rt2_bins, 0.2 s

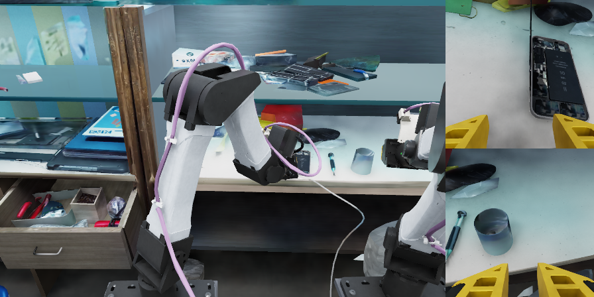R 315 -339 113, 86 -18 -47, -20 -98 0, 18. L 378 -62 44, 85 -28 -44, -21 -96 20, 45. Camera -370 113 510, 88 -2 -48, -2 -100 0

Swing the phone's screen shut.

0 128 128 128 128 128 128 205 148 127 128 129 127 136 131
